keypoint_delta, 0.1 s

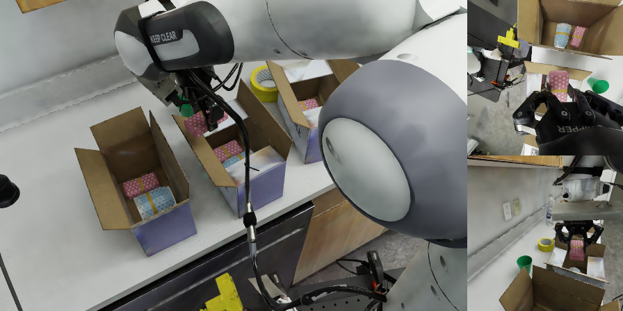R -81 619 545, 8 99 -7, -60 10 79, 44. Camera 1060, -3 81 59, 100 4 0

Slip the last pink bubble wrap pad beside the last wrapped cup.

R435495433470502519523496457
